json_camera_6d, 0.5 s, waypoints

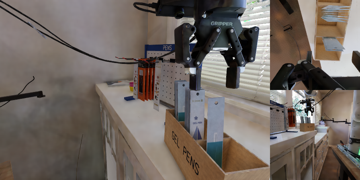R 138 -7 257, 2 99 13, 98 -4 19, 71. Camera 272, 0 -96 -27
{"arm": {"position": [0.138, -0.007, 0.257], "rotation": [-0.189, -0.128, 0.974, 0.982, -0.041, 0.186], "gripper": 0.071}}

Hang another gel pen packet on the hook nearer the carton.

{"arm": {"position": [0.151, 0.020, 0.255], "rotation": [-0.153, -0.102, 0.983, 0.988, -0.043, 0.150], "gripper": 0.070}}
